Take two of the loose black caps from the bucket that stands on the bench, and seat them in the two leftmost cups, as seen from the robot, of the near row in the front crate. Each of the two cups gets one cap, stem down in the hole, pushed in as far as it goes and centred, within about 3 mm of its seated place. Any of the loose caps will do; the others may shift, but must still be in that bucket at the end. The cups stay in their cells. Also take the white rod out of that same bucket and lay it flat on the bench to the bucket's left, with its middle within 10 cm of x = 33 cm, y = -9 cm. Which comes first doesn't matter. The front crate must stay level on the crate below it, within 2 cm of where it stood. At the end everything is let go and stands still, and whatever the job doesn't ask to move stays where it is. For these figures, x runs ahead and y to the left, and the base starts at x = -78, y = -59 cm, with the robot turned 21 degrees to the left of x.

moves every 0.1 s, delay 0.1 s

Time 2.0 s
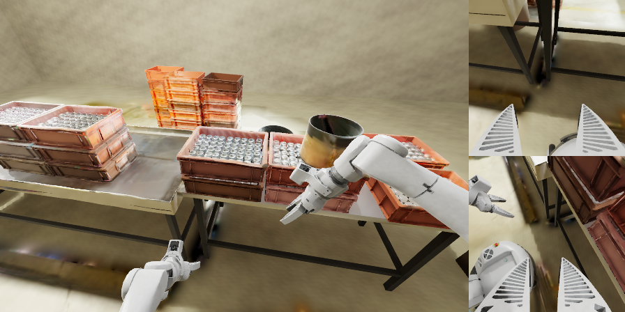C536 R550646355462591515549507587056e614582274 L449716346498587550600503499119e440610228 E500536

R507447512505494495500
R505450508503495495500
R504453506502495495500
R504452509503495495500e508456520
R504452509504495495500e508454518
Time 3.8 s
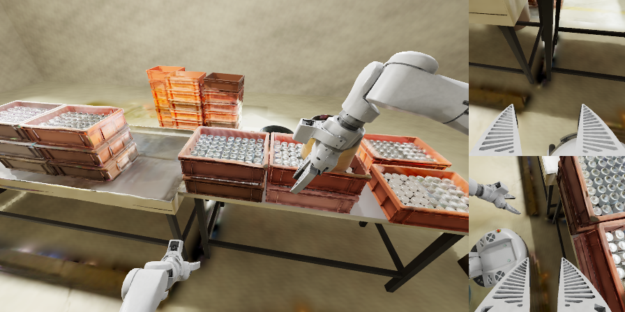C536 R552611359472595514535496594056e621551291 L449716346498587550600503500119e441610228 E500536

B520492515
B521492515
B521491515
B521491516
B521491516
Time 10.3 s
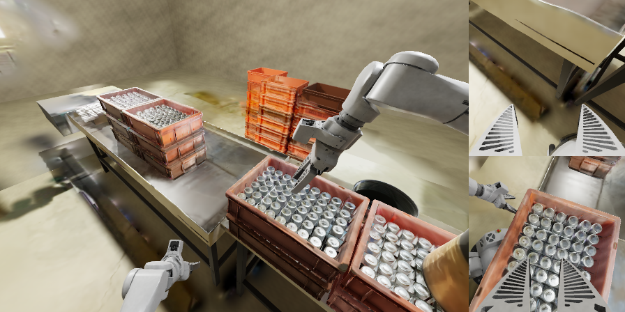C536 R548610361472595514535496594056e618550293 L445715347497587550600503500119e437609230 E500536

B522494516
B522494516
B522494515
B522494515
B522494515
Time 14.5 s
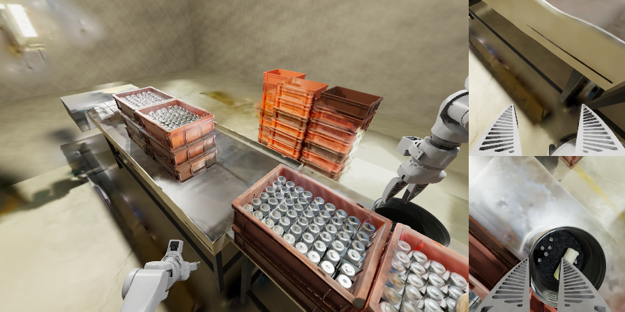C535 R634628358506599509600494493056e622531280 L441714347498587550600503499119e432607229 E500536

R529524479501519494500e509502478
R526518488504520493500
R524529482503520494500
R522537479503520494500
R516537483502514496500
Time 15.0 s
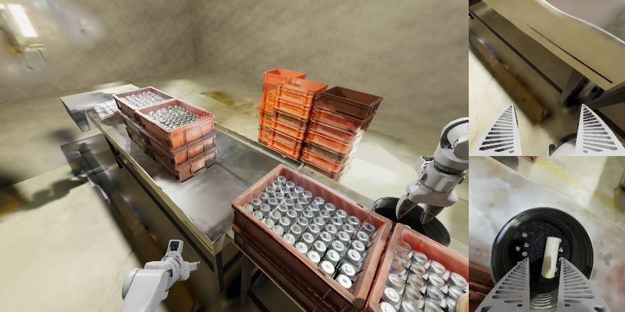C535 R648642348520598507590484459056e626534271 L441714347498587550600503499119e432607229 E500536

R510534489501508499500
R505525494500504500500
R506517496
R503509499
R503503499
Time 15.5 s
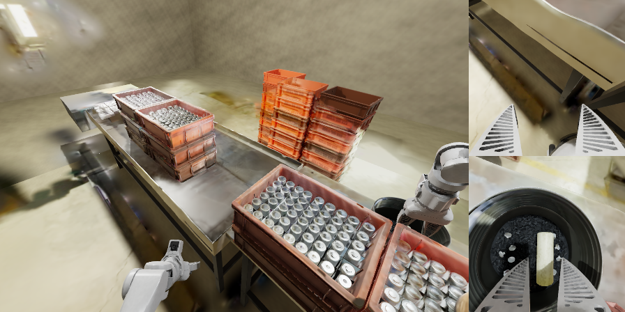C535 R651654345523597506584483449056e626538268 L441714347498587550600503499119e432607229 E500536

R502501499
R502501499
R502501499
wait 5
R499502501499500501500
R499505501497501502500
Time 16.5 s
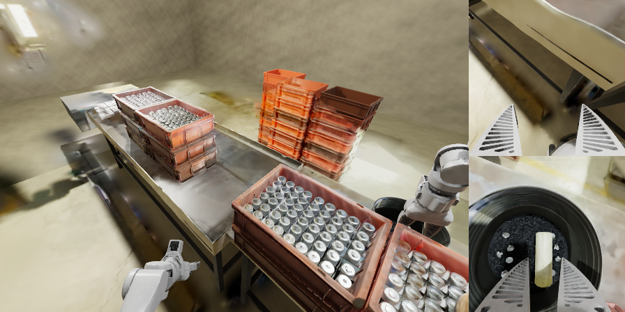C535 R652655345523597505584483449056e626538269 L441714347498587550600503499119e432607229 E500536

R497513500495501503500
R498519500494501503500
R498518499496500502500
R499514498
R500510498
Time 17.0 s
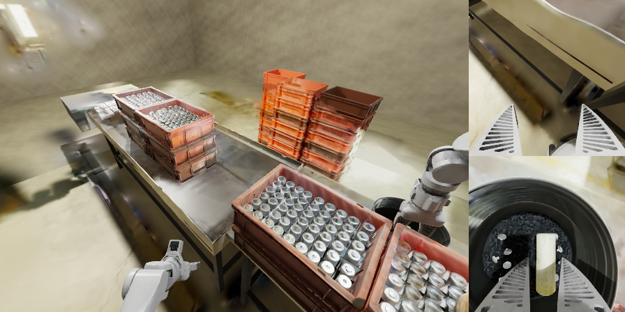C535 R652662345520598499584483448056e622541278 L441714347498586550600503499119e432607229 E500536

R500507499
R500505499
R501505500
R501503500
hold
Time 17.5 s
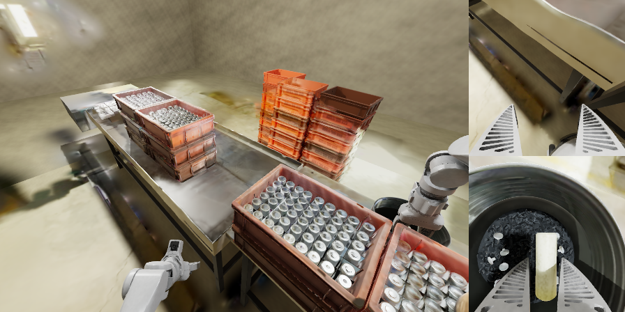C535 R653665345519598499584483448056e621542279 L441714347498586550600503499119e432607229 E500536

hold
hold
R499499500500500500471
R499499500500500500471
R499500500500500500490
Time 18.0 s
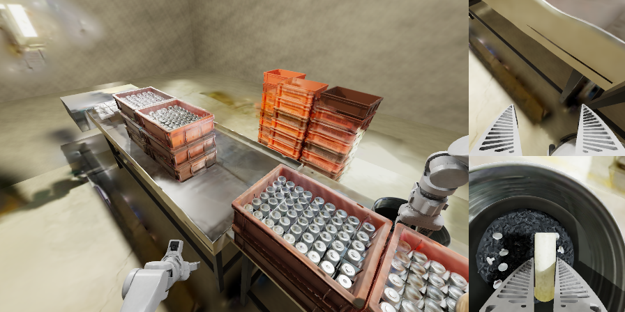C535 R653665345520598499584483448037e621542279 L441714347498586550600503499119e432607229 E500536

R499500500500500500490
R499499500500500500490
R498494500
R497490500
R495480502500499501490
R493472502
R491459506500493501490
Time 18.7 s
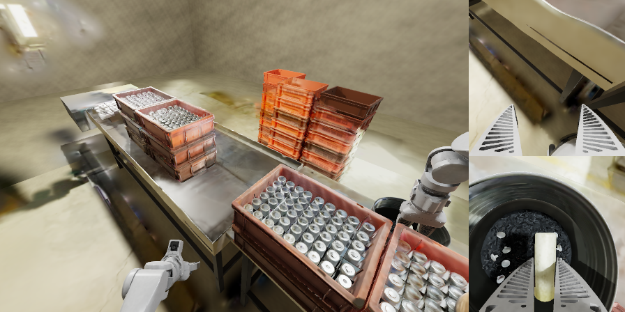C535 R652660345520598498584482449038e622540278 L441714347498586550600503499119e432607229 E500536

R490449511501487501490
R487446518501482501490
R484447521500478502490
R474455527500477502490
R466463531501477501490
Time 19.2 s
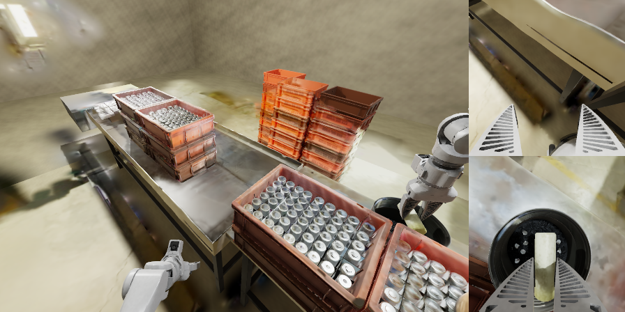C535 R646637351518598503595483475038e623532278 L441714347498586550600503499119e432607229 E500536

R456477535501479500490
R450488537501481500490
R447499538501482500490
R447508536501483499490
R450517537501482499490
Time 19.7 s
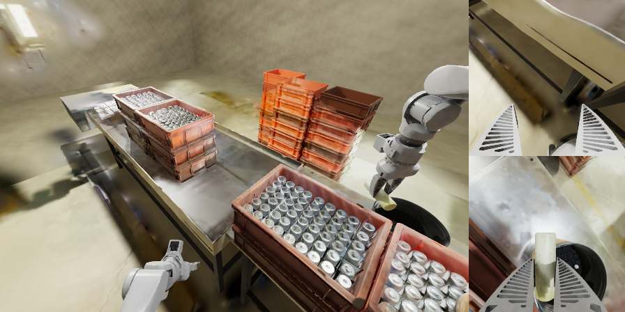C535 R624630370516598511598483509038e617527289 L441714347498586550600503499119e432607229 E500536

R452523537501480499490e476501527
R460530534502479498490e479505522
R467533534503477497490
R477541526502475497490
R486546522502475497490
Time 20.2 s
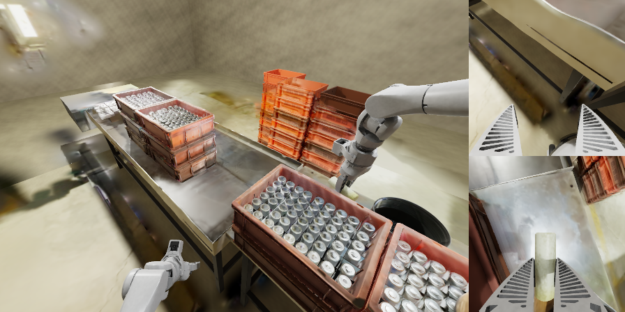C535 R606644388513597521587479544038e607531300 L441714347498586550600503499119e432607229 E500536

R495548519502476496490
R499550517502476495490
R503551514502478496490
R504550512502481496490e490538498
R505542509501487497490
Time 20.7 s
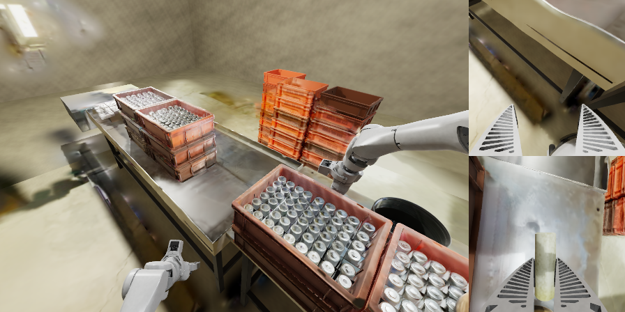C535 R606667398511595530559469575038e603542302 L441714347498586550600503499119e432607229 E500536

R504538503500492499490
R503525504500496499490
R501518503500498499490
R499510503
R499507501
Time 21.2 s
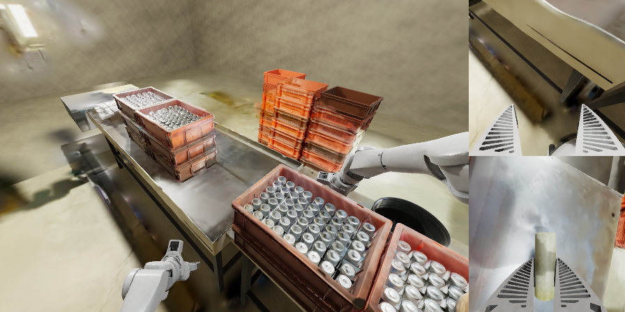C535 R608681401510594532550467580038e597555302 L441714347498586550600503499119e432607229 E500536

R500504502
R500503502
R499502502
hold
R499499501500499500514
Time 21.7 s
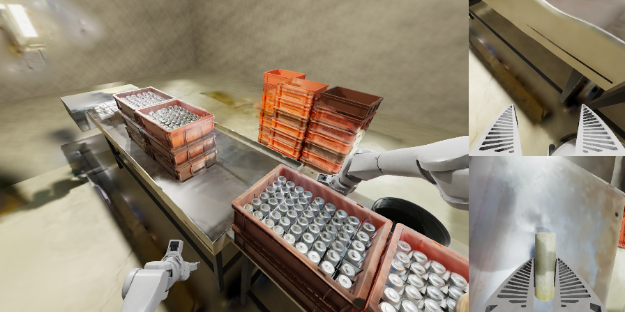C535 R608683401510594532550467580038e595558302 L441714347498586550600503499119e432607229 E500536

R500499501500500500513
R500499501500500500510
hold
hold
hold
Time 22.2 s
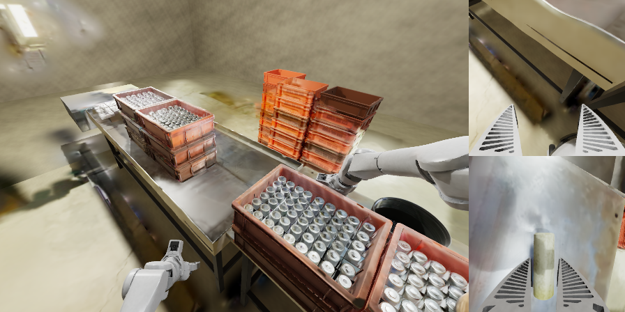C535 R608683402510594532549467581049e596557302 L441714347498586550600503499119e432607229 E500536

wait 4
R500496499
R499491498
R502481496
R504473495500502500500
R506458495500504501471
R507447495500505502471
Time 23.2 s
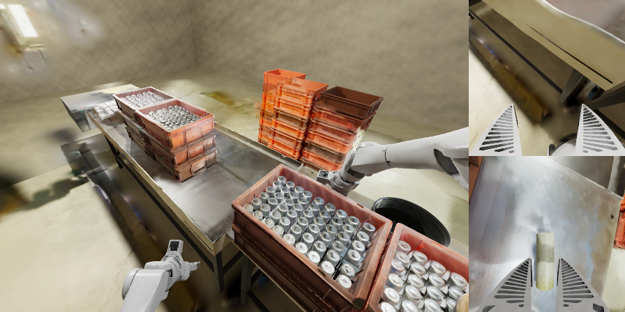C535 R607675399509595531550469581040e601549301 L441714347498586550600503499119e432607229 E500536

R513436494500508503489
R517432491499510503500
R525435485499512504500e524471479
R531441479499513504500e524478475
R542457467497515504500
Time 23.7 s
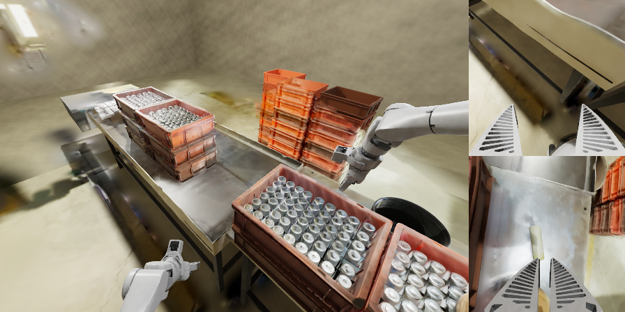C535 R614646393508596528563473573019e612532294 L441714347498586550600503499119e432607229 E500536

R543466463497515505500
R545478458497516504500
R545486455497516504500
R542496452495516505500
R541501452495517504500
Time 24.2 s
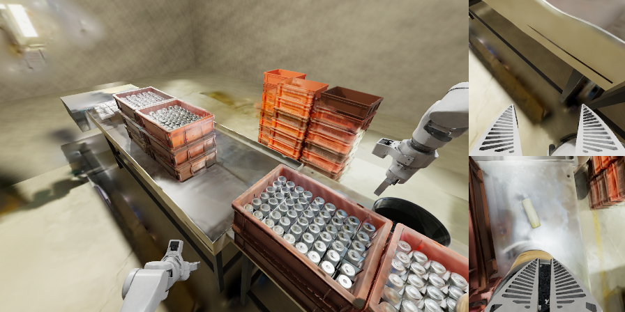C535 R635634372507598519582483555019e622527281 L441714347498586550600503499119e432607229 E500536

R538508452495519503500e508511480
R533514452494521504500e505512486
R527524450491523504500
R520528454490524504500
R513533460490524502500
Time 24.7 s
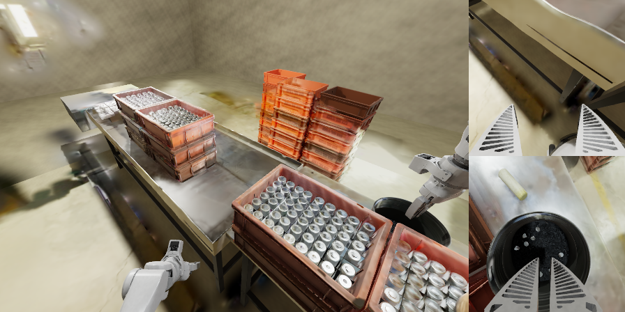C535 R651640350504600506597495523019e624532275 L441714347498586550600503499119e432607229 E500536

R508538462490524501500
R503540468490519500500
R502538473491515499500
R499530482494510499500
R500524487496506499500
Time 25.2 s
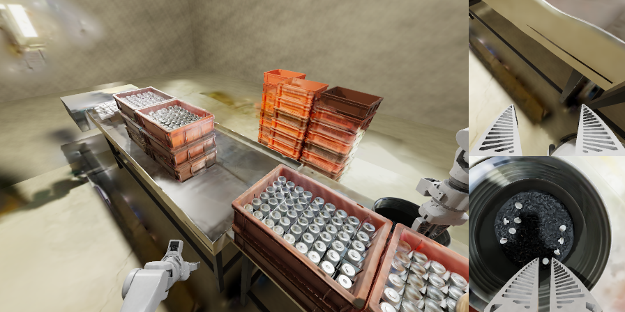C535 R653657337502600492599497489019e620541283 L441714347498586550600503499119e432607229 E500536

R499517492498502500500
R499512496
R499506499
R498502500
hold
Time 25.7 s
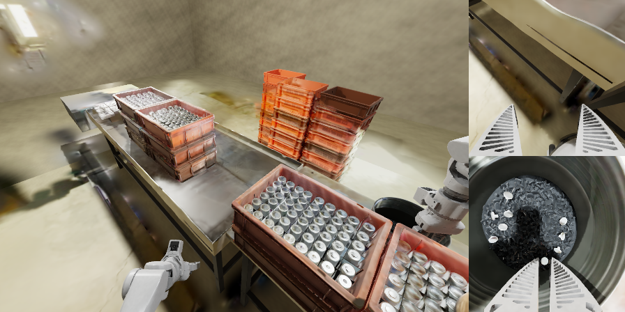C535 R653663334502599489599496486019e617545285 L441714347498586550600503499119e432607229 E500536

hold
R498504500500501500500
R498508500
R500508499
R500507499
R499505500
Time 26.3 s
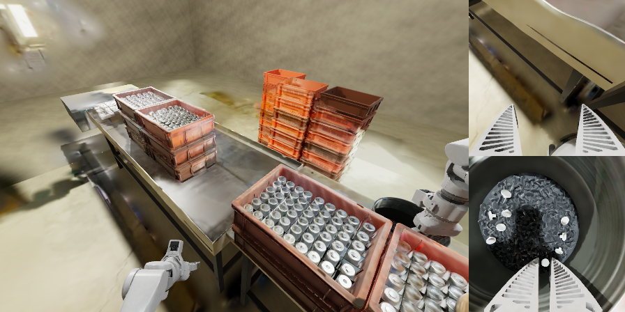C535 R653666334502599489599496485019e617547285 L441714347498586550600503499119e432607229 E500536

R498504500
R499503501
R500503500
R499503500
R500503500
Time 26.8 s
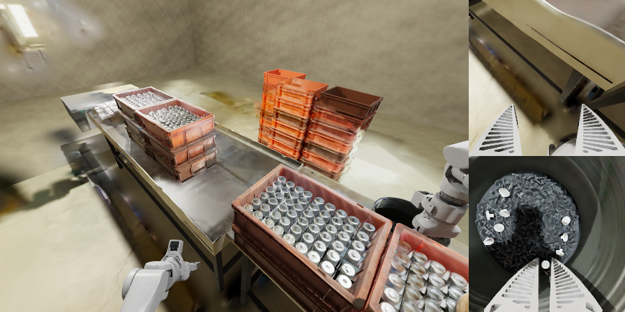C535 R653668334502599489599496485019e616548286 L441714347498586550600503499119e432607229 E500536

Re501496500
Re502495499
R499498504
R499499502
hold
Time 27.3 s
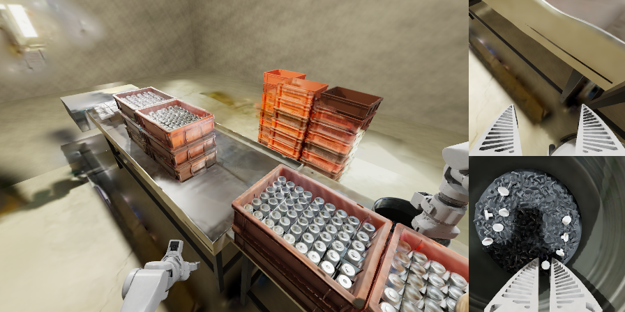C535 R652668334502599489599496485019e616547286 L441714347498586550600503499119e432607230 E500536

hold
hold
hold
hold
hold
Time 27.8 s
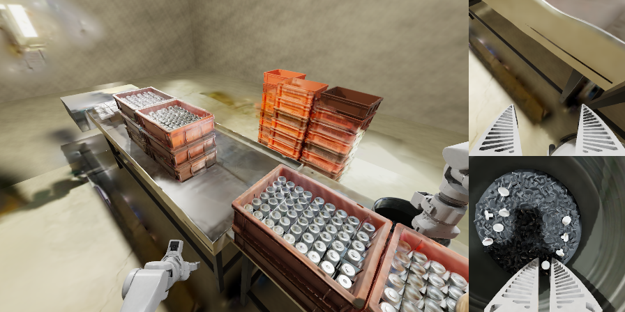C535 R653668334502599489599496485019e616547286 L441714347498586550600503499119e432607230 E500536

R500500500500500500488
R500500500500500500488
R500500500500500500495
R500500500500500500495
R500500500500500500495
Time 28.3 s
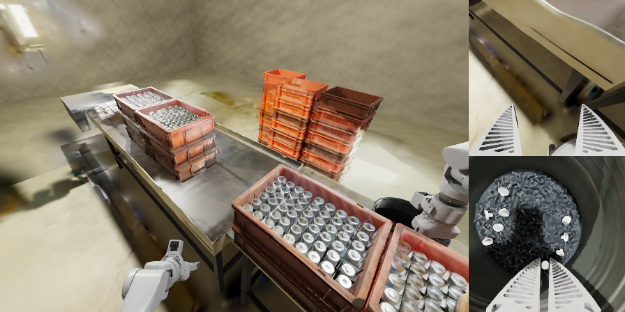C535 R653668334502599489599496485013e616547286 L441714347498586550600503499119e432607230 E500536

R500496501
R500492502
R500485503500499500490
R501480503500497500490
R499469510500494501490
R498460516500491502490
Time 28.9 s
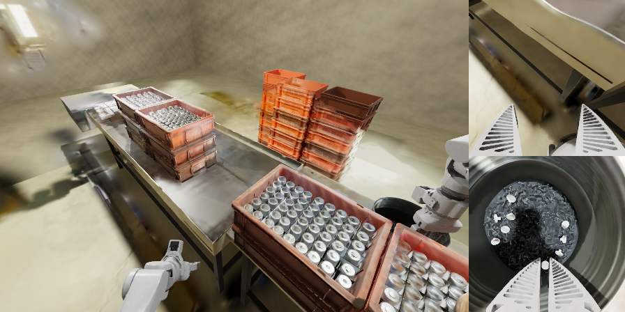C535 R653662336502599489599497489013e617543286 L441714347498586550600503499119e432607230 E500536

R494451526500486502490
R491446531500483503490
R483444536501482503490
R480444535502482502490
R467447529502483503490
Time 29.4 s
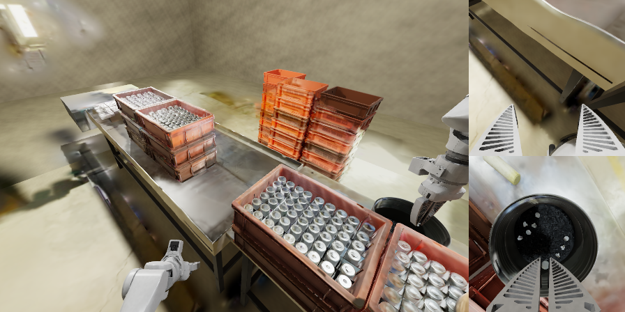C535 R649637347501599488599501515013e616530291 L441714347498586550600503499119e432607230 E500536

R458451523502484503490
R447459515502486503490
R441467508502487504490
R438476503502487506490
R437483501503487507490
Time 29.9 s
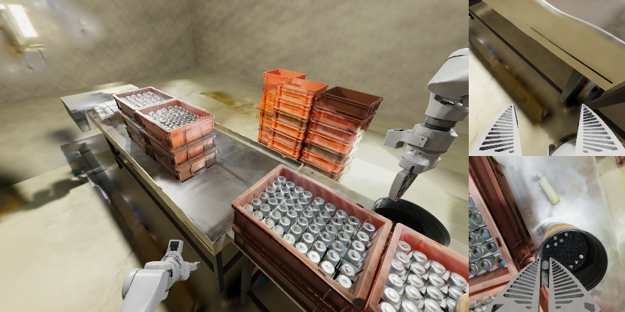C535 R624618355497600491591507542013e616515289 L441714347498586550600503499119e432607230 E500536

R437490499504486509490
R438494497505486510490
R439498498506485511490
R440500498506484511490
R440502498507484512490
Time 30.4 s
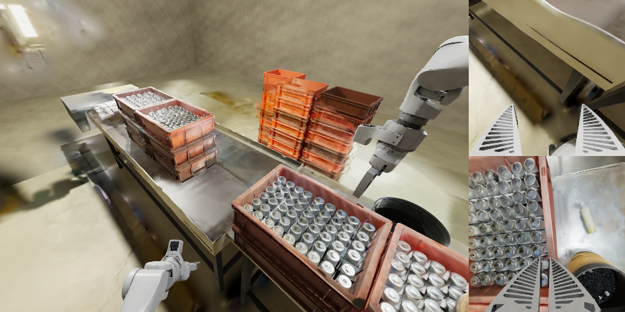C535 R592615354482598496575516565013e619513284 L441714347498586550600503499119e432607230 E500536

R440503498508484512490
R441505498509484512490
R441507498510484512490
R442508497510485512490
R443509497511485512490
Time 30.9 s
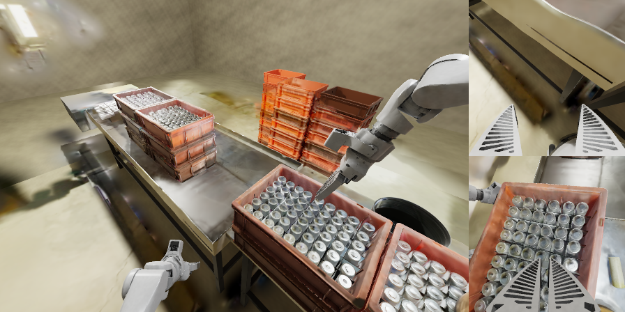C535 R561617354462592503549517586013e622518279 L441714347498586550600503499119e432607229 E500536

R443511498511486512490e504523494
R442511498511486512490e502523498
R445516495510488511490
R446515497510490510490
R456512499508492507490
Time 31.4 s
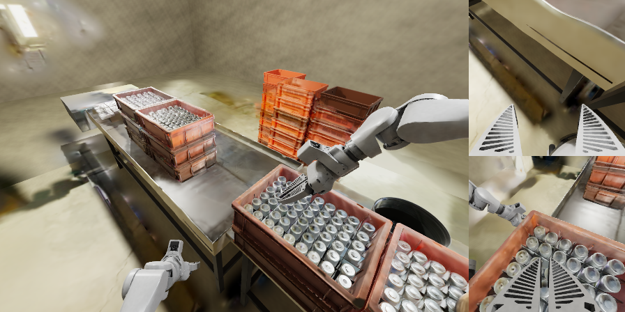C535 R532622355442581510525505597013e623527278 L441714347498586550600503499119e432607229 E500536

R465511498505494504490
R476508499502497502490
R483506499
R492503501
R498502501
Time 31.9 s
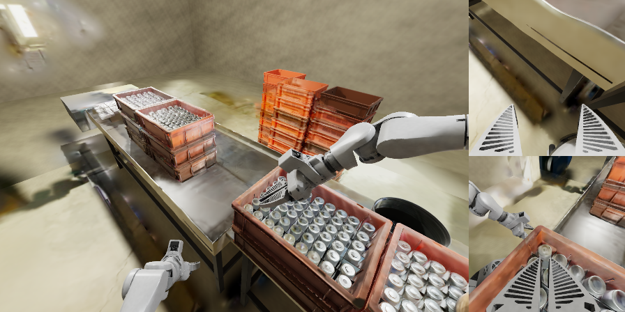C535 R518626355437576511518501598013e621530283 L441714347498586550600503499119e432607230 E500536

hold
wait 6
R494500501
R488501502501499500490
R481504501
R476505501
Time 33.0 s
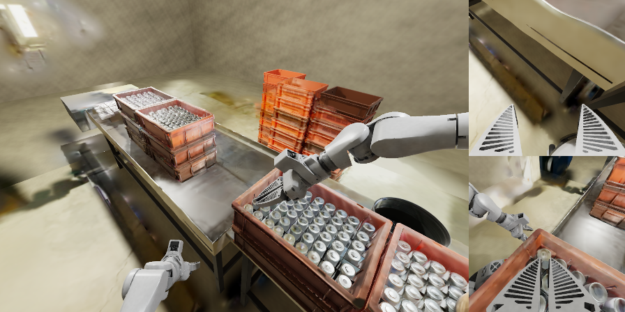C535 R514626356436576512518500598013e619530285 L441714347498586550600503499119e432607230 E500536

R481507500
R490509499
R496509499
R499507499
R500505500
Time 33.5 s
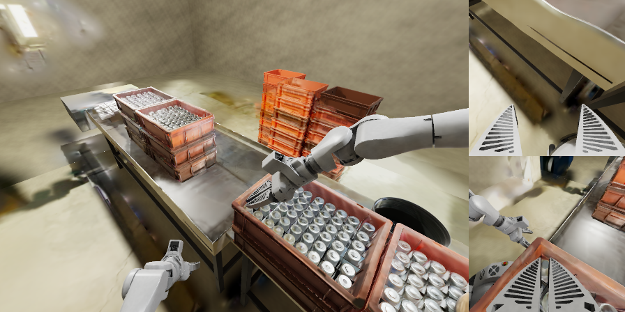C535 R507629357436576511517500599013e616531291 L441714347498586550600503499119e432607230 E500536

R500504500
R500503500
R500503500
R501503500
R501503500
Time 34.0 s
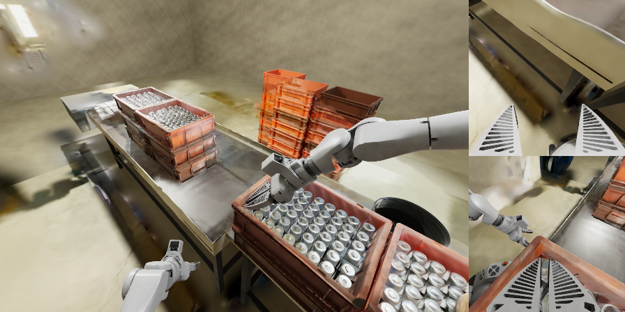C535 R507630357436576511517500598013e615531291 L441714347498586550600503499119e432607230 E500536

R501502500
R501502500
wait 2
R501501499500500500514
R501501499500500500509
R501501499500500500507
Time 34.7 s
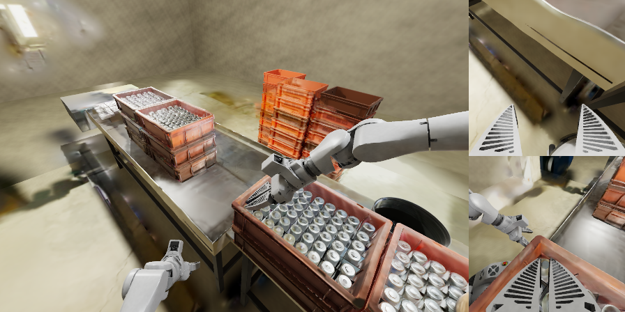C535 R507631357436576511517500598017e615532291 L441714347498586550600503499119e432607230 E500536

hold
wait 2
R500499499
R500497499
R501495499
R502493500
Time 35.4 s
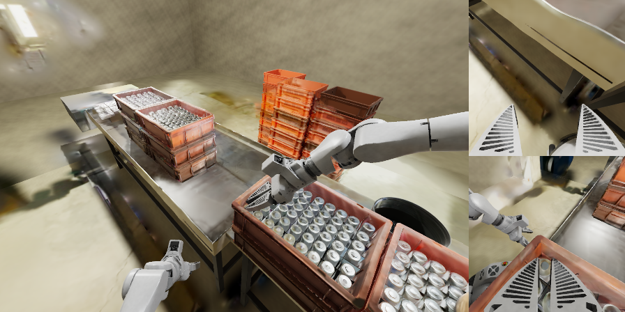C535 R507630357436576511517500598021e616532291 L441714347498586550600503499118e432607230 E500536

R503492500
R504491500
R511489500499500498500
R518487500499501497500
R534484502498503495500
